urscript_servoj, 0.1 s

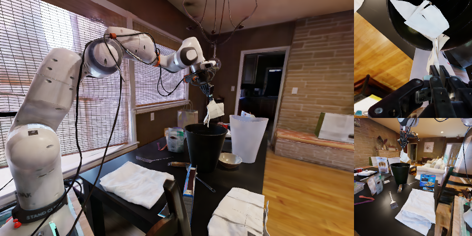R joints 2 25 -11 -70 -6 118 22, 775 -126 469, 38 -21 -90, 47 88 -1, 8. Camera 1 -601 537, 70 68 -21, 70 -71 2
servoj([0.0295, 0.4304, -0.1954, -1.2131, -0.0978, 2.0643, 0.3895])
rq_move(231)

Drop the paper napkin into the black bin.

servoj([0.0557, 0.4624, -0.2035, -1.2199, -0.1265, 2.1282, 0.4678])
rq_move(255)
